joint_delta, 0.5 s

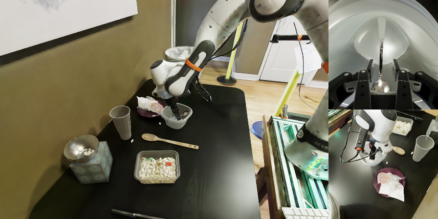R joints -19 44 10 -103 -27 130 -24, 566 -128 47, -26 -17 -95, 55 -84 0, 37. Camera 350 561 641, 32 -73 -60, -93 -38 -4

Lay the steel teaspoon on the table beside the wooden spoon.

R500497501494500500500463
